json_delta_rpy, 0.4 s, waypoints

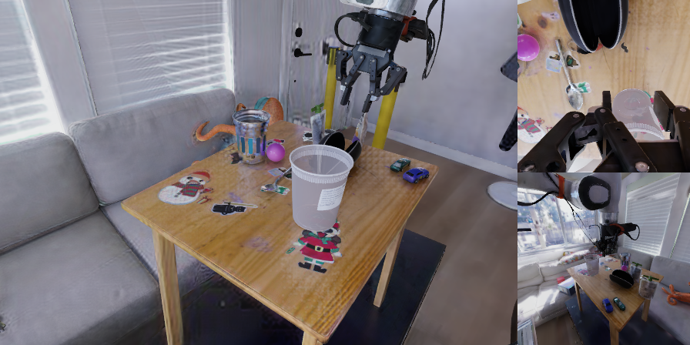R 533 -70 199, 13 18 -97, -99 13 -11, 45. Camera 328 593 433, 48 -71 -52, -83 -56 1

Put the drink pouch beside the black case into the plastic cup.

{"arm": {"position": {"x": 35.6, "y": -165.1, "z": -14.3}, "rotation": {"roll": -8.2, "pitch": 5.2, "yaw": 14.3}}}
